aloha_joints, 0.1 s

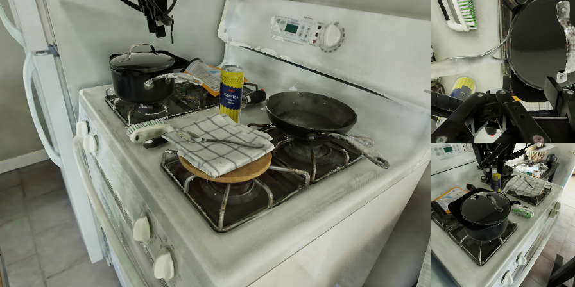R joints 31 2 -5 -106 -5 115 36, 552 250 220, 13 -1 -99, 15 99 1, 45. Camera 228 -377 351, 54 65 -53, 79 -62 4
[0.546, 0.035, -0.090, -1.845, -0.094, 2.003, 0.621, 0.51]

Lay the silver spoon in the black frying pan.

[0.519, -0.030, -0.115, -1.915, -0.073, 1.973, 0.655, 0.41]
